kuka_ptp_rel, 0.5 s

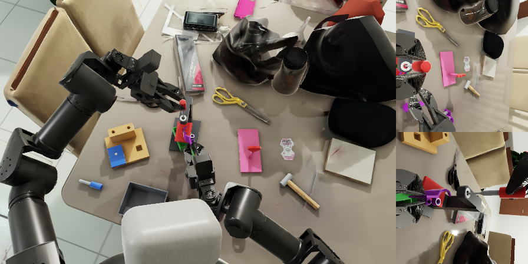R joints -18 -34 48 -132 -56 35 -54, 463 -13 128, 87 26 -42, 29 -96 0, 10. L joints -70 33 -50 -86 21 42 -77, 537 22 268, -5 -76 -65, -100 7 0, 19. Camera 32 -48 1164, 42 2 -91, 7 -100 1

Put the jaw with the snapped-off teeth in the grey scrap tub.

R: PTP_REL {A1 1.40, A2 -2.51, A3 -1.47, A4 -4.75, A5 -2.37, A6 1.03, A7 -2.24}
R: GRIP(0.0)
L: GRIP(0.0)
